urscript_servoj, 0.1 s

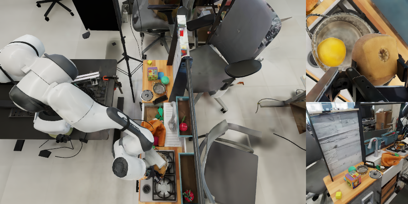R joints -33 57 -1 -84 38 159 64, 656 -429 157, 43 -1 -90, 68 -66 33, 62. Camera 632 -429 1096, -2 40 -92, 100 5 0
servoj([-0.5845, 0.9996, -0.0139, -1.4694, 0.6634, 2.7750, 1.1204])
rq_move(77)

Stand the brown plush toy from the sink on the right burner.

servoj([-0.6568, 1.0902, 0.0313, -1.3426, 0.7426, 2.7970, 1.1630])
rq_move(191)
